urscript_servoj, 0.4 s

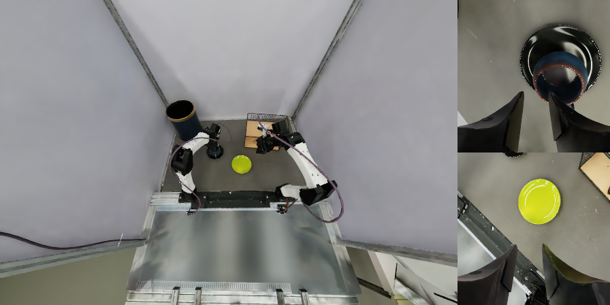R joints 19 70 79 -63 -26 -6, 234 -150 273, 34 59 -73, 61 -73 -31, 37. L joints -25 106 81 -44 -17 -2, 380 188 101, 43 11 -90, -28 -93 -25, 36. Camera -171 8 962, 49 4 -87, 0 -100 -4
servoj([0.3401, 1.2256, 1.3839, -1.1041, -0.4454, -0.0965]) # right
rq_move(146) # right
servoj([-0.4329, 1.8463, 1.4107, -0.7642, -0.2921, -0.0301]) # left
rq_move(149) # left

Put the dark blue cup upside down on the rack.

servoj([0.3427, 1.2255, 1.3856, -1.0967, -0.4448, -0.0948]) # right
rq_move(149) # right
servoj([-0.4301, 1.9065, 1.3713, -0.6912, -0.3544, 0.0016]) # left
